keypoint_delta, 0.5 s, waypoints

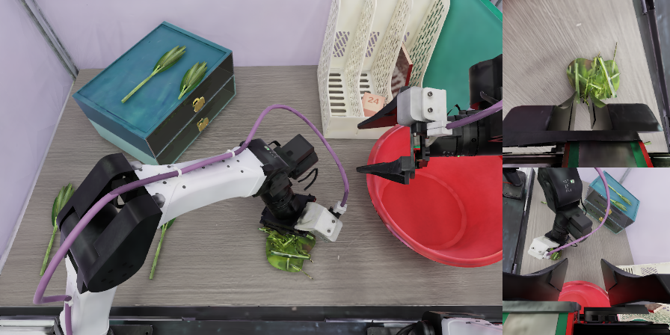R 180 437 293, -90 37 21, 9 -32 94, 72. L 68 669 234, 42 87 -26, -50 -2 -87, 20. Camera 707, -1 86 50, 100 2 0

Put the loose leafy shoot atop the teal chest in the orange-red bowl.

R499500499501501502502500502 L443444530547492537525484555
